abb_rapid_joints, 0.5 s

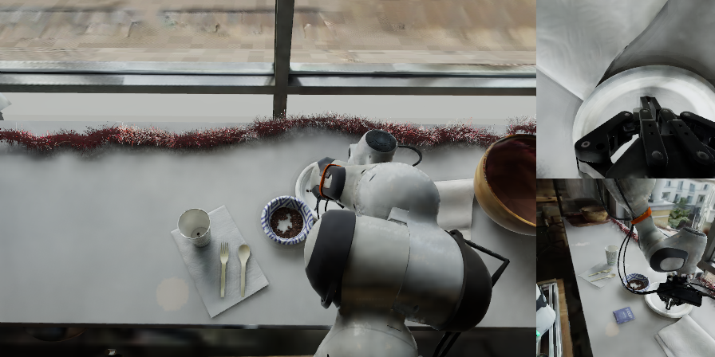R joints -24 22 5 -127 -3 151 -59, 523 -176 24, 1 0 -100, -68 73 0, 8. Camera 82 81 1039, 46 -1 -89, -2 -100 0
MoveAbsJ [-24.1,22.4,5.1,-127.0,-2.9,150.9,-58.5], vmax, fine, tool0;
g_MoveTo 8.1;

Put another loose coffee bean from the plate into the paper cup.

MoveAbsJ [-15.7,2.7,13.0,-139.6,-1.2,143.5,-48.8], vmax, fine, tool0;
g_MoveTo 0.0;
